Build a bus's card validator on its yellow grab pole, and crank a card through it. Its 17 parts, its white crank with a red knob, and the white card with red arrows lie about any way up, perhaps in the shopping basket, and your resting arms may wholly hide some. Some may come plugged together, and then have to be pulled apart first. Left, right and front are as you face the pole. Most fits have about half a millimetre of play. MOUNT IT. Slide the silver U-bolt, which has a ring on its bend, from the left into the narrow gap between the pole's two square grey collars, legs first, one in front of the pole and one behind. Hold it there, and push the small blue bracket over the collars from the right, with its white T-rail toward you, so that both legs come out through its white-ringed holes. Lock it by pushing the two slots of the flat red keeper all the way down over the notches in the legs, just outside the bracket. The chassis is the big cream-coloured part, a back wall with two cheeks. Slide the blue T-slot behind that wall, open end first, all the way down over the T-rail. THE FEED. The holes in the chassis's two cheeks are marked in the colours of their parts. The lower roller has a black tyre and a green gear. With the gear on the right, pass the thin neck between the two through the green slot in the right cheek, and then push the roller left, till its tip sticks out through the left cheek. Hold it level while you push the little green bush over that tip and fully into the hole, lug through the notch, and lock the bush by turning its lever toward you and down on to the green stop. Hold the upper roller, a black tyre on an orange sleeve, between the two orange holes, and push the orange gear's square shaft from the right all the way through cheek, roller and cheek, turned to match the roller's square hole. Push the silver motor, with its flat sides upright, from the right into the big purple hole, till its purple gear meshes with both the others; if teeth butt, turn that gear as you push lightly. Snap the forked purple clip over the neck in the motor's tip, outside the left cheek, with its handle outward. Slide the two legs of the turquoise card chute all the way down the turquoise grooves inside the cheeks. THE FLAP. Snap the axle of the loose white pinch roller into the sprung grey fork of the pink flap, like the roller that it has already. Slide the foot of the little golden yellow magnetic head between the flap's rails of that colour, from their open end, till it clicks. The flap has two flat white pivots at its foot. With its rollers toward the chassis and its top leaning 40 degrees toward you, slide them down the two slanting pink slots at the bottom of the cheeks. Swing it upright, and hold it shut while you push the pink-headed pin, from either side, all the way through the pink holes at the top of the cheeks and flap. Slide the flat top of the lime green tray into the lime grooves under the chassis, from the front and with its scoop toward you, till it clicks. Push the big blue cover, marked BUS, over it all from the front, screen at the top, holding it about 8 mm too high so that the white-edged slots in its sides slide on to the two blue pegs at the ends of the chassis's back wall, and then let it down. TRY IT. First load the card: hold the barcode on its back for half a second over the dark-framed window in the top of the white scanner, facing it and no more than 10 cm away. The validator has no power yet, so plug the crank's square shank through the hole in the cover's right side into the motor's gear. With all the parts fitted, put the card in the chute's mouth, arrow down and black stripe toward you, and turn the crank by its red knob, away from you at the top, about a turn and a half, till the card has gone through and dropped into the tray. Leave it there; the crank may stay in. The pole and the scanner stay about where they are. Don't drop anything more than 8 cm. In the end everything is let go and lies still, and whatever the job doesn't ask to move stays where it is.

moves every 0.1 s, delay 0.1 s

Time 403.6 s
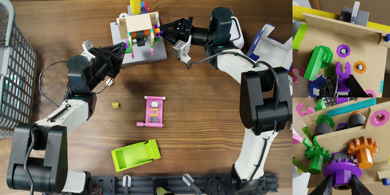C573 R507681361404511524494403523022 L480679349558518579496403525011

R495502500497500500490
R496501500494500499490
R495501500491500499490
R494500500490500498490
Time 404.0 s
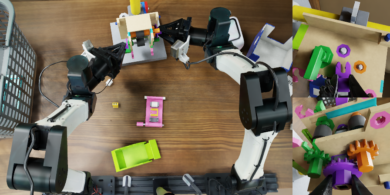C573 R507681361404513524494404529022 L480679349558518579496403525011

R494500500489499498490
R493500500489499498490
R493500500492499499490
R492500500495499499490
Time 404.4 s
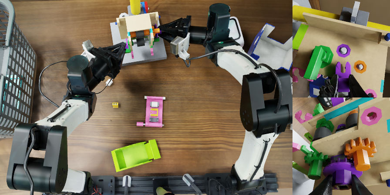C573 R507681361404518523492409540022 L480679349558518579496403525011

R492501500502498500490
R492501499509498501490
R492502499513498502490
R493503499514498502490
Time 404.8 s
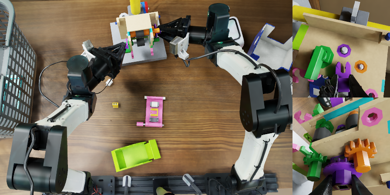C573 R506680360404516524493406535022 L480679349558518579496403525011

R493503500514498502490
R492504500515497503490
R492504500515497503490
R492504500515497503490
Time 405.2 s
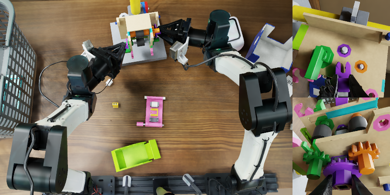C573 R506681360404509526496402518022 L480679349558518579496403525011

R492503500512497502490
R492503500510498501490
R491503500502498500490
R493503500494499499490
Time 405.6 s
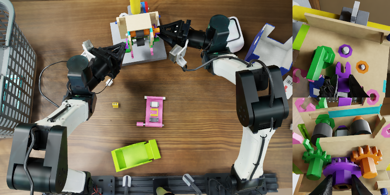C573 R505680360404504526498400507022 L480679349558518579496403525011

R495504501488499498490
R496500501485499497490
R496500501490499498490
R496500501496498499490
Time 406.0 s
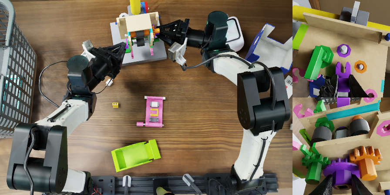C573 R505681360404511526495403523022 L480679349558518579496403525011

R496500501
R496501501
R496500501
R496501501
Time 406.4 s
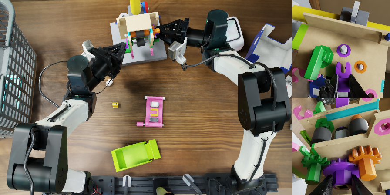C573 R505681360404511525495403524022 L480679349558518579496403525011

R496500501
R496501501
R497500501
R497500501
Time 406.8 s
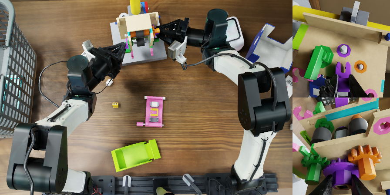C573 R505681360404512525495403525022 L480679349558518579496403525011

R497501501
R497500501
R497500500
R497500500 L500501503499501499490
R497501500 L500501505
R497501500 L501501507499502499490
R497500500 L503501508498503499490
R497501500 L504501510499503499490
R497501500 L504499511
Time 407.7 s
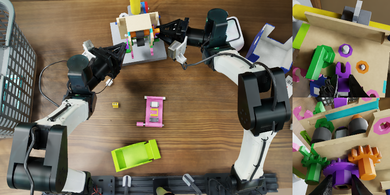C573 R505681360404512525494403525022 L480680350559519578496404527011

R497501500 L502499510
R497500500 L501498510
R497501500 L501498509
R497501500 L501497508
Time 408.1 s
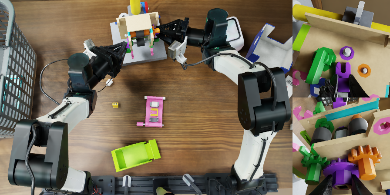C573 R505681360404512525494403525022 L481680351560520578496404527011

R497500500 L500497507
R497501500 L500497507
R497500500 L500497507
R497500500 L500498506
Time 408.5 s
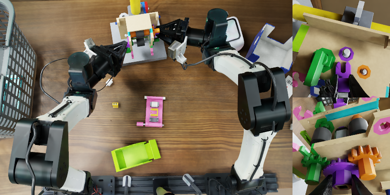C573 R505681360404512525494403525022 L481680352560519578496404527011

R497500500 L500498503
R497501500 L500498502
R497501500
R497500500
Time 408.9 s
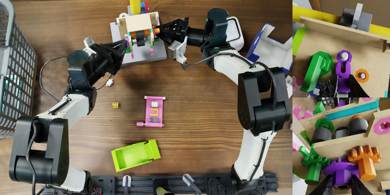C573 R505681360404512524494403524022 L481680352560519577496404526011

R497500500
R497500500
R497500500
R497500500 L500500502
R497500500 L499501503
R497500500 L499501504
R497500500 L499502504500499500490
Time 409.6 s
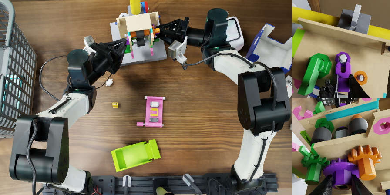C573 R505681360404512524494403524022 L481680353561518577496404526011

R497501500 L499502504
R497501500 L499502505
R497500500 L499502506
R497500500 L500503506
